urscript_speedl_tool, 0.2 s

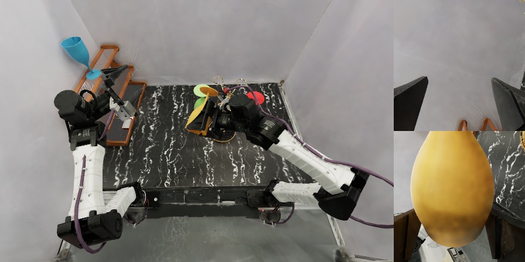R -13 528 325, -83 41 39, 50 85 16, 84. L -225 389 433, 77 -11 62, 28 94 -19, 88. Camera 851, -2 86 51, 100 3 0

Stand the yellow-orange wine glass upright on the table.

speedl(in_tool([0.052, -0.094, 0.022, 0.49, -0.36, 0.35]), a=5) # right
rq_move(76) # right
speedl(in_tool([0.116, 0.062, 0.038, -0.25, 0.48, 0.42]), a=5) # left
rq_move(0) # left
